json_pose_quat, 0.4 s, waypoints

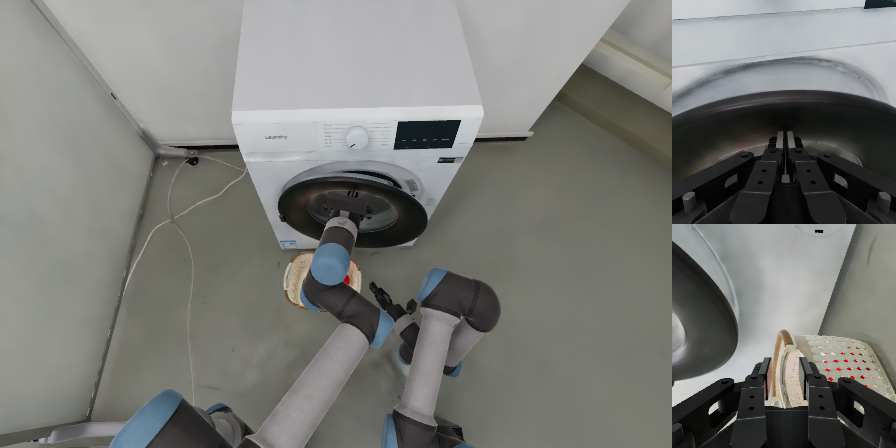R 530 -100 171, 83 54 -17, -14 -10 -98, 25. L 662 -3 673, 84 -23 -50, -27 -96 0, 1. Camera 224 58 1468, 41 -1 -91, -4 -100 0
{"right": {"position": [0.530, -0.100, 0.171], "rotation": [0.564, -0.674, 0.363, -0.309], "gripper": 0.025}, "left": {"position": [0.662, -0.003, 0.673], "rotation": [0.067, 0.857, -0.116, 0.497], "gripper": 0.001}}

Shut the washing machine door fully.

{"right": {"position": [0.529, -0.100, 0.171], "rotation": [0.564, -0.674, 0.364, -0.309]}, "left": {"position": [0.673, -0.008, 0.672], "rotation": [0.062, 0.859, -0.106, 0.496], "gripper": 0.000}}
